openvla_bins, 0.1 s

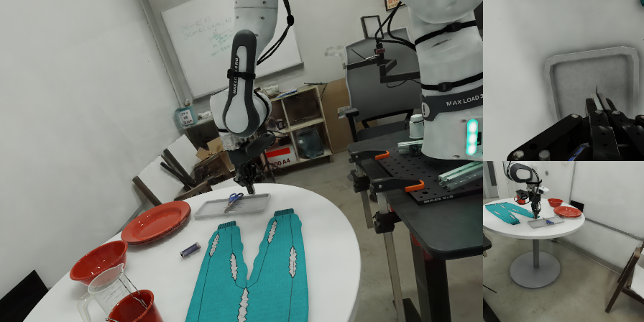R 34 102 944, 29 91 31, -46 42 -78, 1. Camera 439, -30 -90 -30

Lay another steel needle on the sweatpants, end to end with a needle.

129 131 119 132 142 132 0
